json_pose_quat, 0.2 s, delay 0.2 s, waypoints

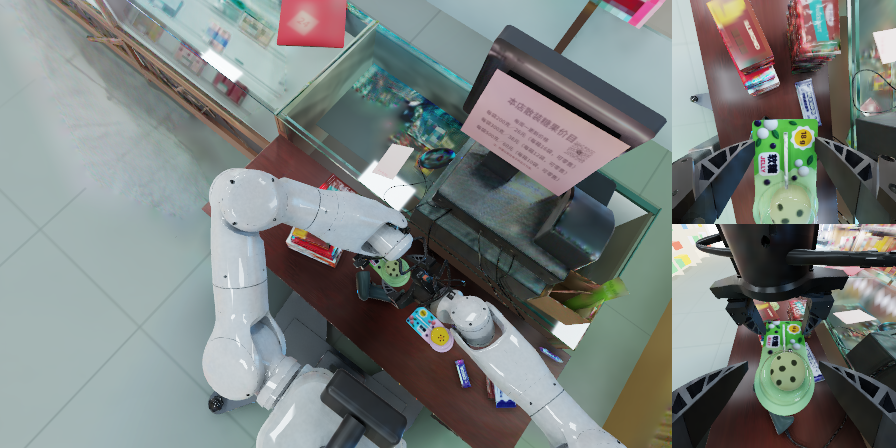R 361 64 247, 14 78 -62, 99 -17 0, 89. L 378 152 220, 8 7 -99, 98 -17 7, 76. Camera 111 84 1276, 24 18 -95, 60 -80 0
{"right": {"position": [0.361, 0.064, 0.247], "rotation": [0.281, -0.687, -0.579, -0.335], "gripper": 0.089}, "left": {"position": [0.378, 0.152, 0.220], "rotation": [0.001, 0.762, 0.645, 0.053], "gripper": 0.076}}

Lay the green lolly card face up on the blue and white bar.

{"right": {"position": [0.361, 0.065, 0.249], "rotation": [0.283, -0.685, -0.581, -0.336], "gripper": 0.090}, "left": {"position": [0.378, 0.151, 0.221], "rotation": [0.002, 0.763, 0.644, 0.054], "gripper": 0.060}}
